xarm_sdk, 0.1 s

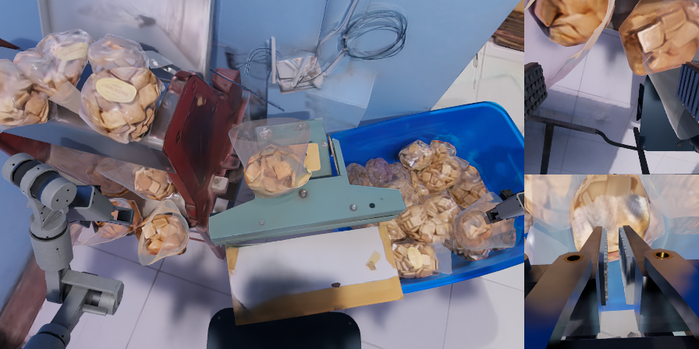R 486 -585 -157, -1 0 -100, 24 -97 0, 8. L 376 429 78, -1 -1 -100, 1 -100 1, 81. Camera 191 74 896, 36 2 -93, 4 -100 0
right.set_servo_cartesian([485.6, -585.1, -157.4, -179.9, 0.5, 14.1])
right.set_gripper_position(84)
left.set_servo_cartesian([375.7, 428.8, 77.7, 179.6, 0.3, 0.7])
left.set_gripper_position(850)

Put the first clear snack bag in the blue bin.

right.set_servo_cartesian([483.8, -586.5, -158.5, -179.9, 0.7, 14.0])
right.set_gripper_position(64)
left.set_servo_cartesian([375.7, 428.7, 77.7, 179.6, 0.3, 0.7])
